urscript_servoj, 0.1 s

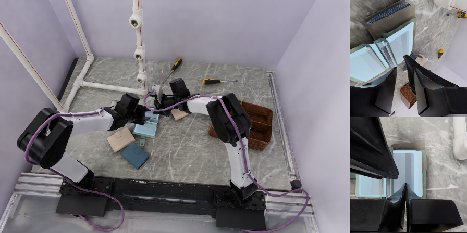R joints 35 124 77 4 -42 -31, 364 75 49, 6 86 -50, 100 -7 0, 0. L joints -31 87 40 -2 -11 -104, 333 105 76, 65 -17 -74, 73 -15 67, 34. Camera -180 -46 910, 52 2 -85, 7 -100 2
servoj([0.6149, 2.1697, 1.3488, 0.0768, -0.7344, -0.5461]) # right
rq_move(255) # right
servoj([-0.5363, 1.5246, 0.7055, -0.0394, -0.1860, -1.8174]) # left
rq_move(155) # left

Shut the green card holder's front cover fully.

servoj([0.6155, 2.1803, 1.3604, 0.0565, -0.7363, -0.5528]) # right
servoj([-0.5674, 1.4560, 0.6218, -0.1167, -0.2219, -1.8522]) # left
rq_move(199) # left
